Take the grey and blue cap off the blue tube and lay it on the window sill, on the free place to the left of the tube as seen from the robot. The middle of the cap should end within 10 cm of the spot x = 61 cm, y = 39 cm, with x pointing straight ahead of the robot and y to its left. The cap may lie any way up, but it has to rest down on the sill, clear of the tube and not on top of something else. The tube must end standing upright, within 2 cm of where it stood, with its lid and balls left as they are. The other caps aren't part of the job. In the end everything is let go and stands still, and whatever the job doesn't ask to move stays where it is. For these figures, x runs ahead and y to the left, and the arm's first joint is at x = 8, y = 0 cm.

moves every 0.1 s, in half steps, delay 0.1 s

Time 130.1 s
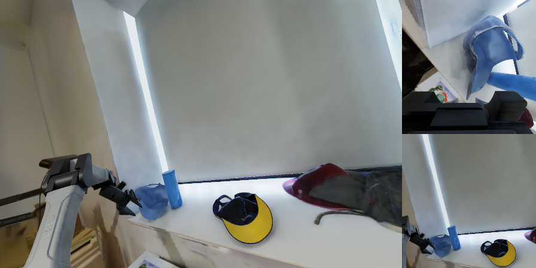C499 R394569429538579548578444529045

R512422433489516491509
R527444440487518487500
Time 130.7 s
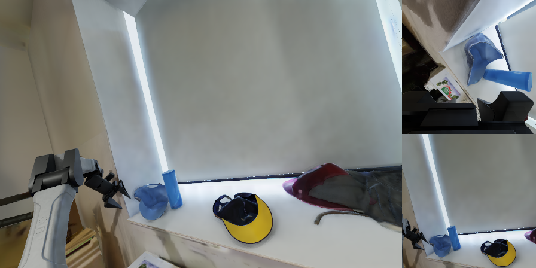C499 R388555422537579548578445530054

R544500473491514488500
R542500475493514489500
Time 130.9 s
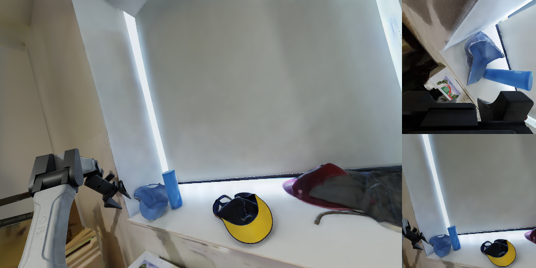C499 R388555422538580547578445529054

R540500478493512489500
R532502482493510492500
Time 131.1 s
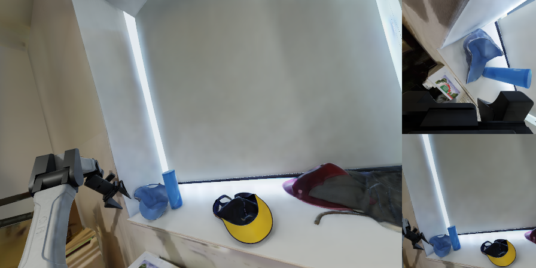C499 R390555421541579545578444527054

R523504487494506495500
R509506492
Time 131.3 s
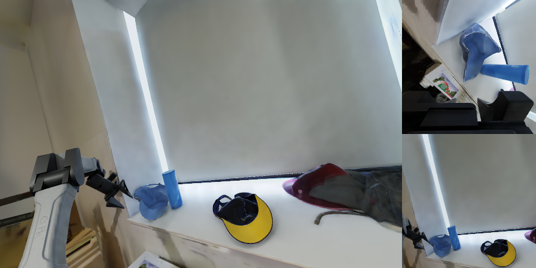C499 R392554420543579544578443526054

R500506497
R496504499
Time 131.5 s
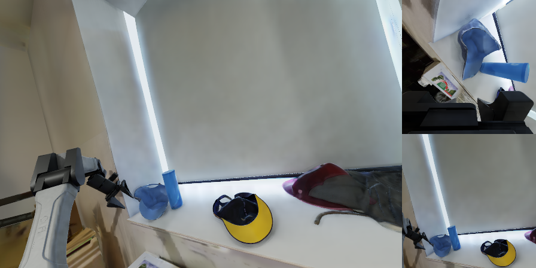C499 R394555419544579542577442526054

R496502502
R496502502
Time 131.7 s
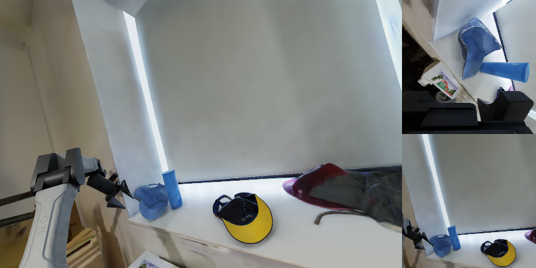C499 R394555419545579542577442526054

R496502502
R496502502
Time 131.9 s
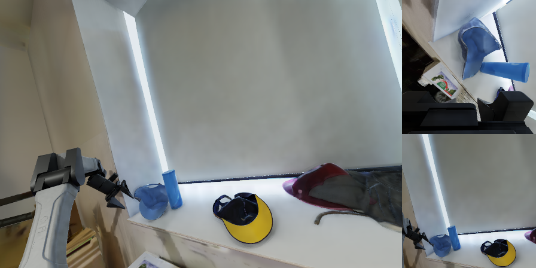C499 R394555419545579542577442526054

R496502502
R496502502
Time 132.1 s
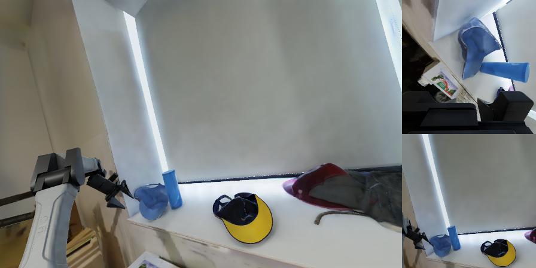C499 R394555419545579542577442526054

R496502502
R496502502
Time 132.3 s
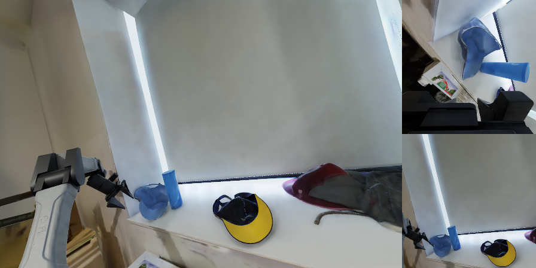C499 R394555419545579542577442526054

R498502503
R498502503
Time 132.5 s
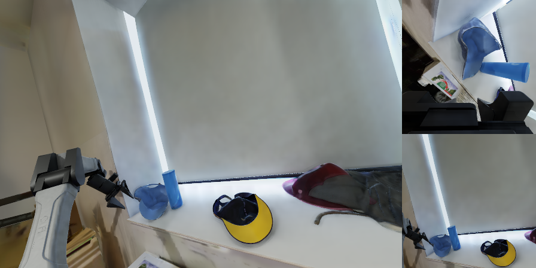C499 R394555419545579542577442526054

R498502503
R496502502
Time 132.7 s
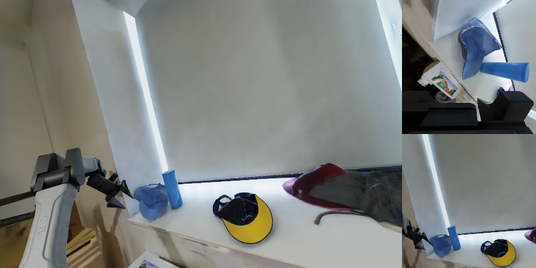C499 R394555419545579542577442526054

R498502503
done
